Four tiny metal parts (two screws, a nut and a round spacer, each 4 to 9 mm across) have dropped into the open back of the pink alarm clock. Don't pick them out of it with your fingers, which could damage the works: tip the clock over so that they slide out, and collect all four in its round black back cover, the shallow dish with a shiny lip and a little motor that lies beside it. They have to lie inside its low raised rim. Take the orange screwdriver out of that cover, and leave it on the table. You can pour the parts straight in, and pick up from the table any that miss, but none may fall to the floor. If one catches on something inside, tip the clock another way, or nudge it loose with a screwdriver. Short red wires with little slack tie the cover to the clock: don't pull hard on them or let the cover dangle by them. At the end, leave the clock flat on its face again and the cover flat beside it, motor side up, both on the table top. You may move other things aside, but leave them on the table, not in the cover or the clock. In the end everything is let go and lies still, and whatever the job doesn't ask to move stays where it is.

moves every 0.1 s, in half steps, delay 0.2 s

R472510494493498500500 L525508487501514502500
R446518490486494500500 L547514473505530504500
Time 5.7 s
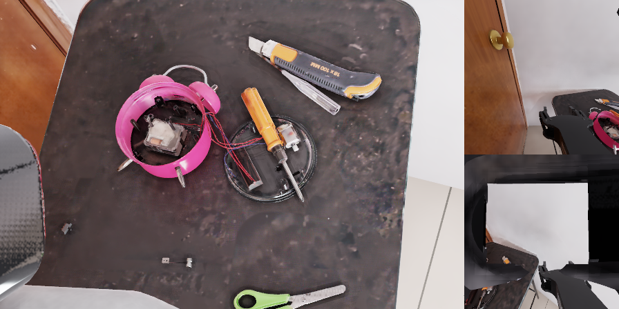C565 R542667357485558580598499519066e524629248 L382669368529558576594498466066e380629257

R428522487483490499494e500500496 L556520464504536502492e462488482
R430522488485492498494e507498493 L551518465504534502492e457486485
R440522484483492496492 L547518465503532505490
R443522484483492496495 L549518466503532505494
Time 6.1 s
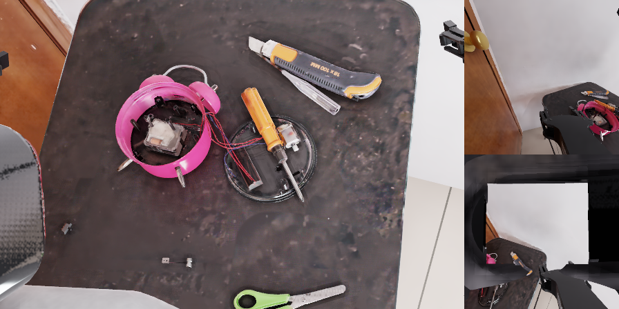C565 R528671355481566572597502524062e523630249 L393673362545557569583503444059e377628256

R431520489483492496495 L556518464504536502492
R429520489485492498500e511498514 L555516467504536502495e473490513
R429520489485492498495e521494515 L556516469505536504493e472488516
R444520486482492495500 L553516468505534504495
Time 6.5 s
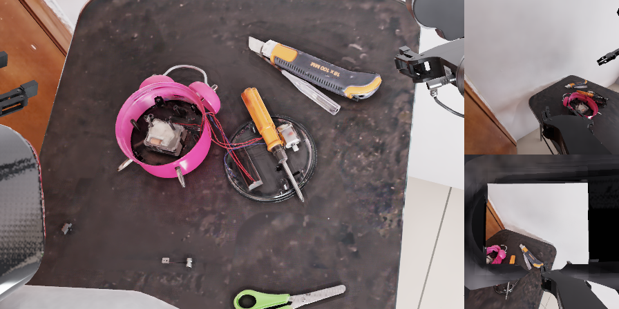C565 R514676352478575563596505528056e522630251 L404677355559557557566507425050e372626257

R439520489483490496494 L553516468502534503492
R430518490485490498500 L555514467505536504494
R430520488483492499495e511494536 L556514469505536504493
R429520489483492499500e519490540 L557516466502536503495
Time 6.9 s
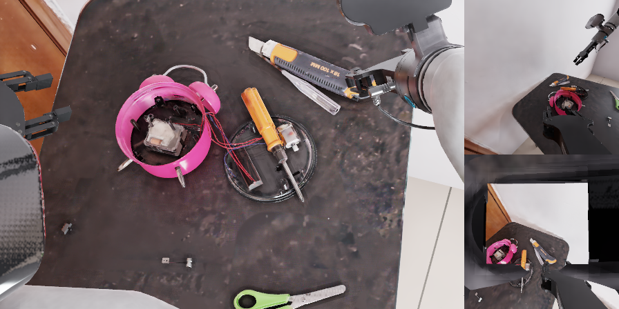C565 R502681349477583552594506532050e523629257 L415680348570557543544512411042e369625262

R440520488485490495495 L558514468505536504493
R438520488485490495500 L558514468505536504495
R458512494490494499500e509490532 L535508480503520501500
R461508494491496501500e519486533 L530508483503518501494
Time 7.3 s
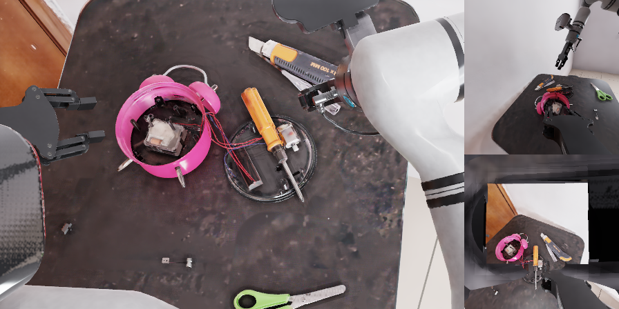C565 R489685346476588540593509536045e523628264 L427684341577558526520516403034e369624268

R468512494491496496500 L532512480502522503495
R458510494492492498500 L536508479502522503500
R473506496496496500500 L521504489501512502500
R479506497496498500493e522484526 L517506489501510502495
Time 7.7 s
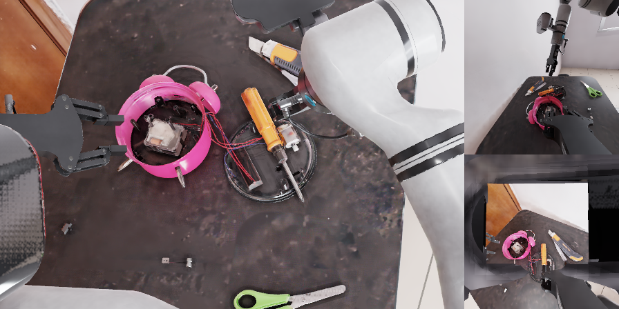C565 R481687345475591533592511539045e524625271 L433686337579559516506518402029e370624273

R478508495494498499493e526480533 L519506488501512502495e495494515
R484504501496496498500 L520506487501512502500e496492517
R486502500496496498500 L512502497503508501500
R485502498 L511502495502508499500
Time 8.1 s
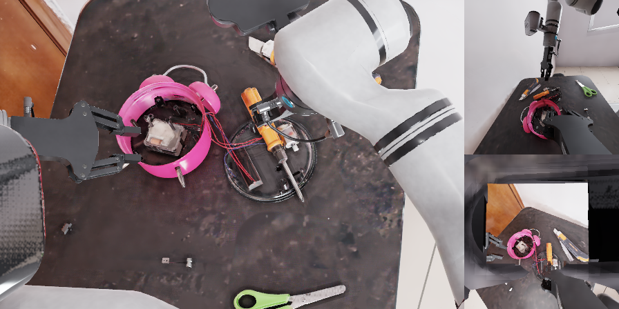C565 R477689344475592530591512539039e525623275 L436687334579560510499519402025e371623276

R483504496496498500500e514484522 L513502494500508500500
R485506495e519482526 L515502493501508502500
R492502503497498499500 L512504492501508502500
R494502502 L508502495
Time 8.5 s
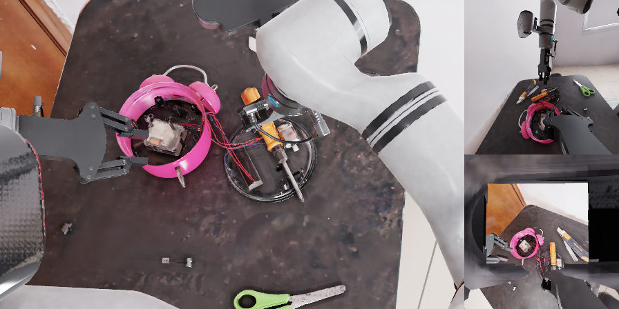C565 R474690343474593527591513540038e526622278 L438688334579560507493519402025e371622278

R496500500 L505500497
Re508494505
Re508494505
hold
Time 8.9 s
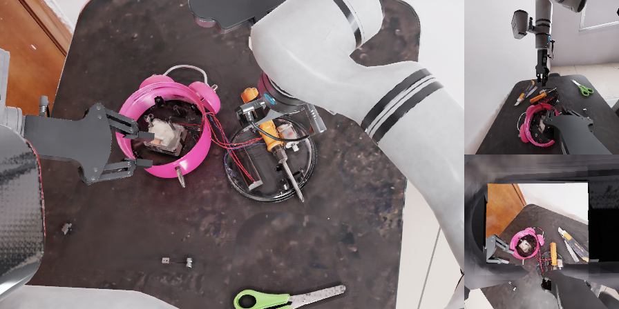C565 R473690343474593526591514540038e527620280 L439688333579561505491520402025e371622279

hold
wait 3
R489520519
R481540541
R474540545
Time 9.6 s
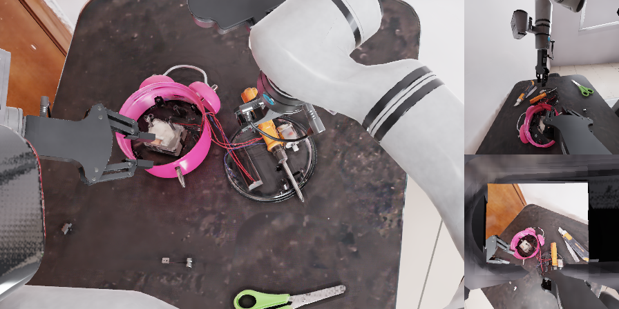C565 R473692344475593526591513540038e526619282 L439688333579561505491520402025e371622279

R471540544
R470546545501502502500e465476541
R476534532e475476535
R480532525
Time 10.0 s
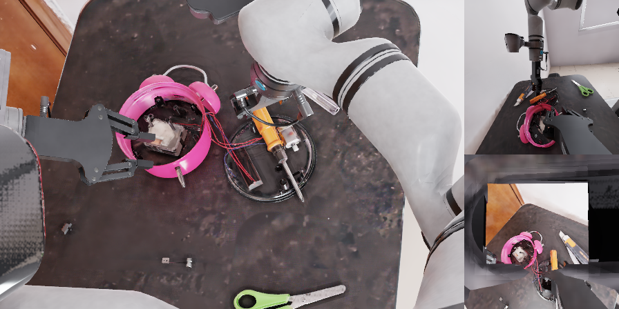C565 R468702353475593526591513539038e519617288 L439688333579561505491520402025e371622279

R484542520
R484530508
R486510504
R494504502
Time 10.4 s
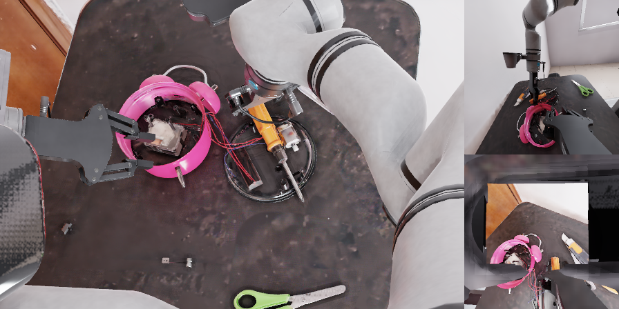C565 R466709357475593526591513539038e514614292 L439688333579561505491520402025e371622279

R497502499500500500471e505492508
R497500499500500500471e507492507
R503498505500500500482
R502498503500500500490
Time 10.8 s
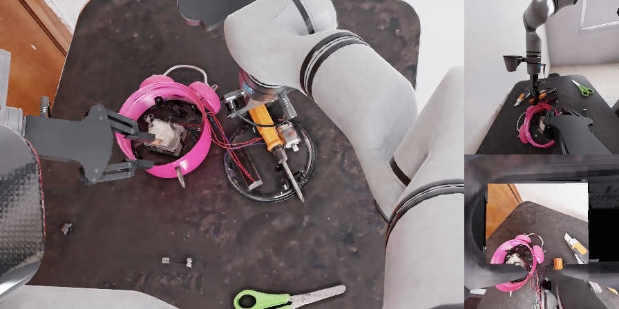C565 R465709357475593526591513540020e513614293 L439688333579561505491520402025e371622279

R499498503501500502490
R500500500500500500490
R504490500
R502476499
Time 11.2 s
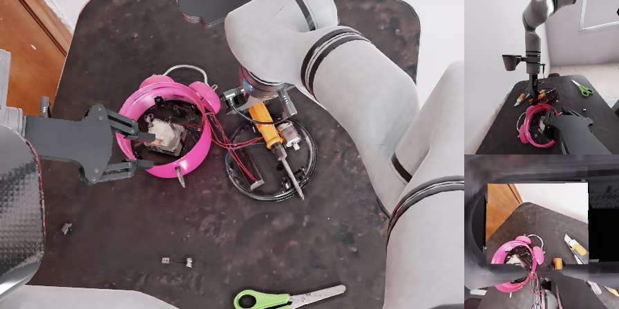C565 R465709357475593527591513540020e514613294 L439688333579561505491520402025e371622279

R499454503
R504442500
R506462501
R508490502e515492505
